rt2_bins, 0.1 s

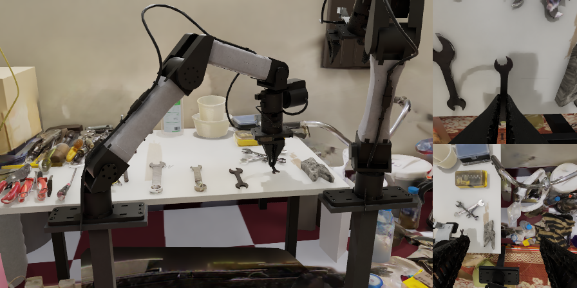R 272 -356 310, 43 2 -90, -2 -100 -3, 94. L 190 -127 50, 3 -4 -100, -3 -100 4, 9. Camera -845 166 456, 94 -13 -32, -14 -99 0

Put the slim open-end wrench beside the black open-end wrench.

0 128 128 128 128 128 128 0 127 128 124 129 129 127 248
